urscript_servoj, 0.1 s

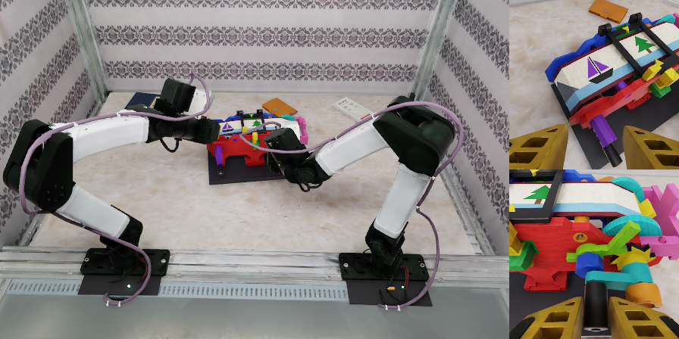R joints 55 86 34 14 40 28, 295 -71 98, 87 13 -47, 13 -99 -3, 16. L joints -32 64 44 -17 -3 -8, 300 130 173, 70 -36 -61, -41 -91 7, 36. Camera -534 -14 820, 73 2 -69, 2 -100 0
servoj([0.9651, 1.5010, 0.5941, 0.2513, 0.6929, 0.4904]) # right
rq_move(210) # right
servoj([-0.5654, 1.1227, 0.7604, -0.2906, -0.0519, -0.1381]) # left
rq_move(156) # left

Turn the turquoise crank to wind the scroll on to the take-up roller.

servoj([0.9480, 1.4467, 0.6393, 0.2552, 0.7632, 0.4911]) # right
rq_move(227) # right
